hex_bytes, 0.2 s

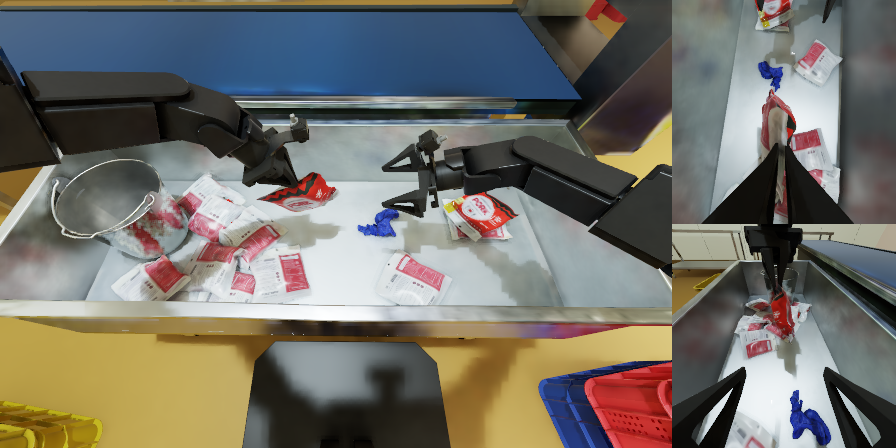R 103 409 324, -92 39 9, 9 -1 100, 89. L -90 397 324, 51 86 3, 8 -2 -100, 7. Base. Camera 682, -1 87 50, 100 1 0

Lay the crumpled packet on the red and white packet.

80B80E85F82E84F7E418E83F8068227B083A845FFF800800800
